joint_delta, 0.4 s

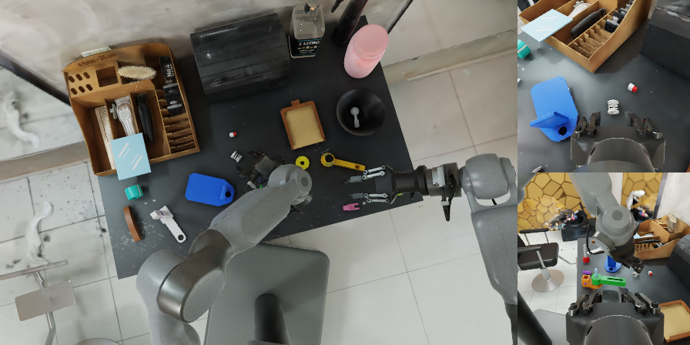R joints 54 44 -92 68 78 2 -83, 521 -95 233, -18 82 -54, 97 22 2, 30. L joints 117 87 -61 -83 149 -27 -62, 581 178 56, 27 49 -83, 87 -49 0, 49. Camera 421 114 1150, 12 1 -99, 14 -99 1

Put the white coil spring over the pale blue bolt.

R500500500500500500500499 L545486519523512497536499
